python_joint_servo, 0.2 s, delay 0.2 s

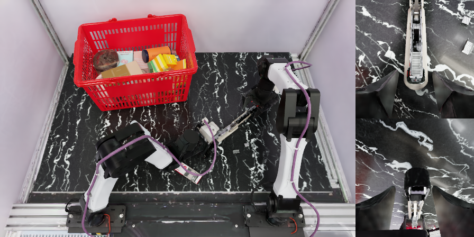R joints 0 131 106 -67 -1 52, 415 -280 35, -2 1 -100, -79 -61 1, 59. L joints -57 121 49 50 -4 -1, 285 -109 19, 56 -74 -36, -80 -60 -1, 55. Camera -170 13 957, 51 1 -86, 0 -100 -1
right.servo_j([-0.007, 2.281, 1.855, -1.168, -0.011, 0.905])
right.gripper.move(0.059)
left.servo_j([-1.000, 2.107, 0.858, 0.864, -0.068, -0.024])
left.gripper.move(0.055)

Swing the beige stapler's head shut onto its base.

right.servo_j([-0.010, 2.284, 1.857, -1.157, -0.002, 0.902])
right.gripper.move(0.060)
